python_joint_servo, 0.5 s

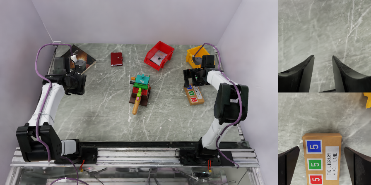R joints -5 104 68 -23 -9 -13, 412 -321 51, 52 11 -85, 19 -98 -1, 91. L joints 4 73 60 -45 9 15, 297 303 150, 54 -14 -83, -24 -97 0, 37. Camera -200 28 953, 52 -3 -85, 0 -100 3
right.servo_j([-0.079, 1.819, 1.191, -0.407, -0.149, -0.233])
right.gripper.move(0.091)
left.servo_j([0.065, 1.269, 1.053, -0.785, 0.164, 0.264])
left.gripper.move(0.037)

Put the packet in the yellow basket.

right.servo_j([-0.077, 1.860, 1.183, -0.361, -0.145, -0.231])
left.gripper.move(0.038)
